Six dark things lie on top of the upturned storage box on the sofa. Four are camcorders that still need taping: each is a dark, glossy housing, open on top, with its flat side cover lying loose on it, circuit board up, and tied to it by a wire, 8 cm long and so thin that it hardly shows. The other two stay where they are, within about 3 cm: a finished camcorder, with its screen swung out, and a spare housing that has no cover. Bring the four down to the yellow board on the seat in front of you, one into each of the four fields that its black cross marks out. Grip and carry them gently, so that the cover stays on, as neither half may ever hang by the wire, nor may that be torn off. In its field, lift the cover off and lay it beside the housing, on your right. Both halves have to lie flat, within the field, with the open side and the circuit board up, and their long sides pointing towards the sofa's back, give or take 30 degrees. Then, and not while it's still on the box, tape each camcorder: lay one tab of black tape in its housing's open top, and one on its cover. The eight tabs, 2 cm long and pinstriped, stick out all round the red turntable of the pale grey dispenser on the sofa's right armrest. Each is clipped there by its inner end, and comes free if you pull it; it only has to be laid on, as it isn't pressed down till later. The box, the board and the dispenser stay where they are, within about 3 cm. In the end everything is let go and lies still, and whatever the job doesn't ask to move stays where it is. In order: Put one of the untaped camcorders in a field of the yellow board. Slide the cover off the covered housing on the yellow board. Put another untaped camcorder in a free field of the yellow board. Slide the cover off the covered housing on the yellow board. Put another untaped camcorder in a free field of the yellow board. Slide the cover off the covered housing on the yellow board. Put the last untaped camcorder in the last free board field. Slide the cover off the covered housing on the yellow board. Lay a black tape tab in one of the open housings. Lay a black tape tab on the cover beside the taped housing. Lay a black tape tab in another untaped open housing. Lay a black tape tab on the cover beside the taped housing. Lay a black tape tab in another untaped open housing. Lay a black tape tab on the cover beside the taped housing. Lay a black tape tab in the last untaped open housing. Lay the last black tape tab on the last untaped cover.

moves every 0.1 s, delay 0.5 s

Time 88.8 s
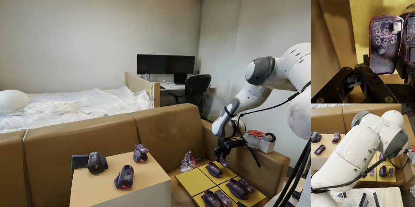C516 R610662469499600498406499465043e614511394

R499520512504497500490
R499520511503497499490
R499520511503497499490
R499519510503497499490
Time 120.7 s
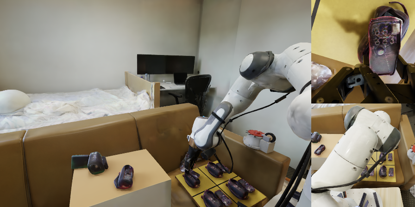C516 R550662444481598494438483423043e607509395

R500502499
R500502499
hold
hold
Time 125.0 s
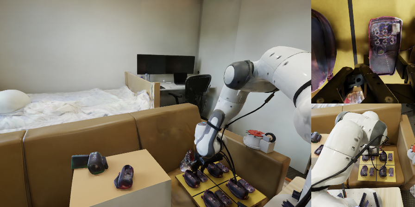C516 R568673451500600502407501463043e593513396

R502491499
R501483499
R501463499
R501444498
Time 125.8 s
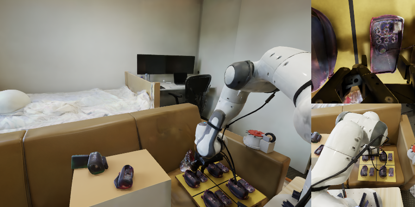C516 R568671454498600504407500464048e595509395

R546424495494502499500
R547427494494502499500
R547431496494502499500
R547434497495503499500
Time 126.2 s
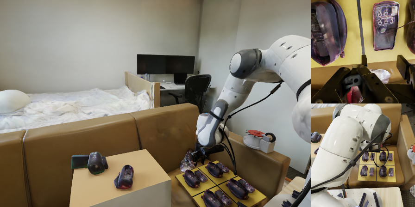C516 R572654459498600505406499467048e599499392

R548437499495503499500
R549439500495503500500
R551443502495502500500
R553445506495502500500
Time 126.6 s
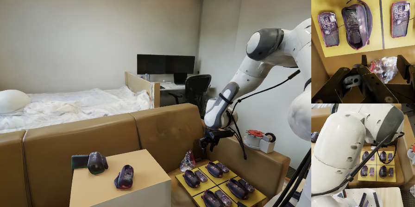C516 R588633464498600503404499472048e610484385

R549454507495502500500
R543461507495502500500
R537467507495501500500
R522477503496500500500
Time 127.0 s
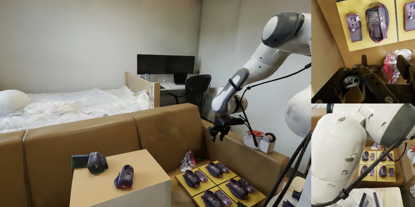C516 R602619468497600502403498477048e616477380

R523479504496500500500
R526479505496500501500
R533477508496501501500
R527482506496500501500
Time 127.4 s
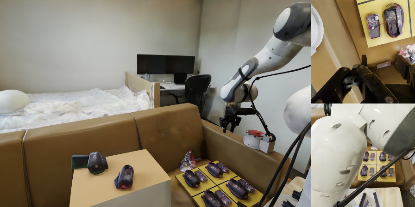C516 R618607472498600500402498482048e621473376

R530486508496500501500
R531489509496500501500
R536489512496501501500
R528492510497500501500
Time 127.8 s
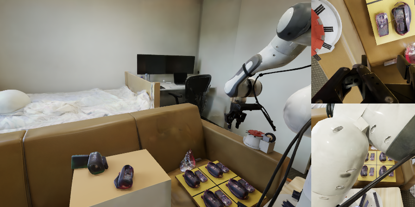C516 R627602475498600499401498484048e623474375

R530493511497500501500
R530494511497500501500
R531494511496500501500
R529495511497500501500
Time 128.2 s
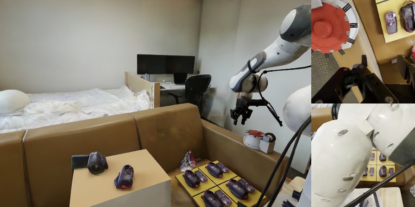C516 R637598478498600498401498486048e626475375

R519497507497500501500
R515498506497499501500
R512498504497499501500
R511497504497499501500
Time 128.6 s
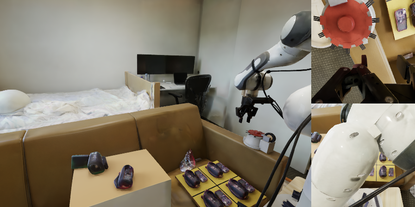C516 R647596482498600498401498488048e629479377

R511497503497499501500
R510497502497499501500
R509497501497498502500
R508497500497498502500
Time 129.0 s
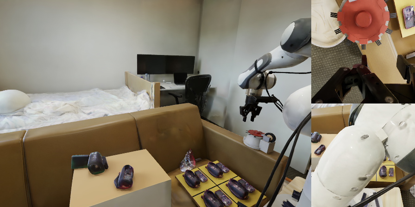C516 R654596485498600498401498490048e631483378

R508497500497498501500
R506497500497499501500
R503497499497499501500
R501497497497498501500
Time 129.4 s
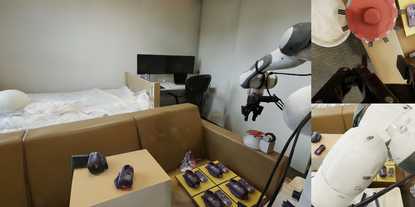C516 R657596487498600498401497490048e632486379

R499497496497498501500
R499497496497498501500
R498497497
R498498499
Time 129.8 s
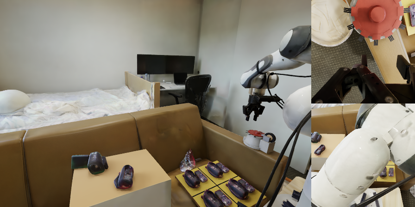C516 R660596488497600498401497490048e633488380

hold
hold
hold
hold
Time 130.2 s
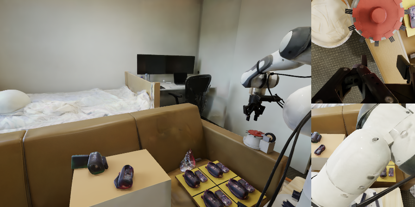C516 R660595487496600496401496489048e633488380

hold
hold
hold
hold
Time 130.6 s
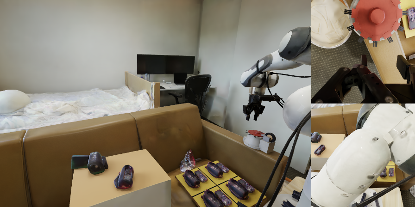C516 R659595487496600495401496489048e632488381

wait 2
R500504500500500500477
R500509499500500500477
R500519499501500500480
R500528500501500500489
R500524501
R500525502
R500522503
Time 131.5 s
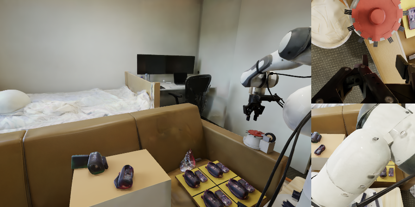C516 R659595487496600495401496489036e632489381

R501519504503500499500
R501517504503500499500
R501515503
R501514502
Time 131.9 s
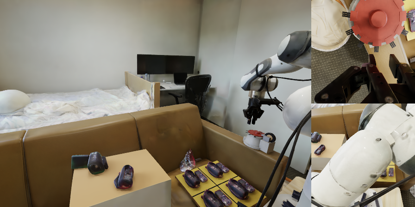C516 R659602486495600494401495489025e633491382

R501510502
R501509502
R501509502
R501510502
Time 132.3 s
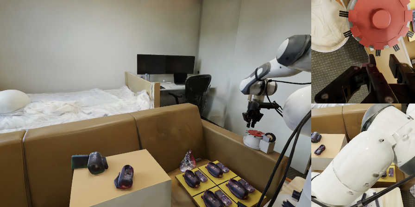C516 R659607486495600494401495489025e633494383

R501510502
R501508502
R502505503
R502503503
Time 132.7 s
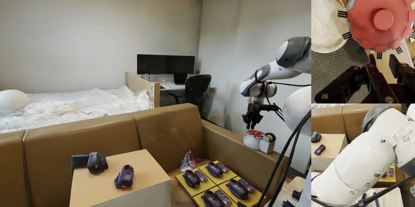C516 R659610485495600494401494489025e634495383

R502502503
R502502503
R501502503
R501502502
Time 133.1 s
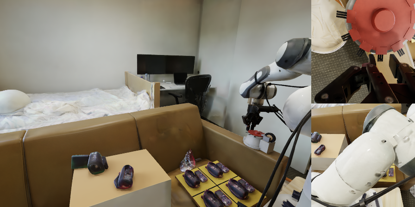C516 R659612485495600494401494489025e634496383

R501502500
R501501499
R500501498
R500500498
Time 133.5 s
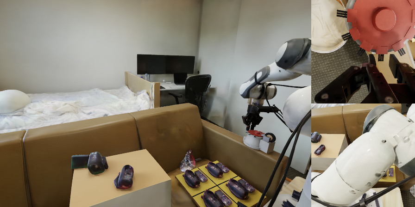C516 R659612486495600496401495489025e634496384

R500499498
R500499498
R500498499
R500498499
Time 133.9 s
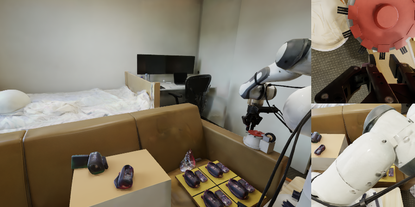C516 R659613486496600496401496489025e634496384

R500498499
R500498499
R500498499
R500498499
R500498499
R500498499
R500498499
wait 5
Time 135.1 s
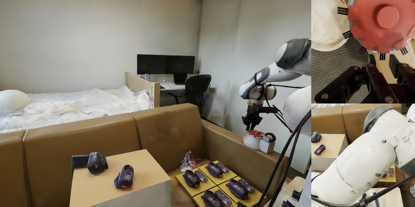C516 R659613486496600496401496489025e634496384

hold
hold
R500500500500500500475
R499500500500500500475
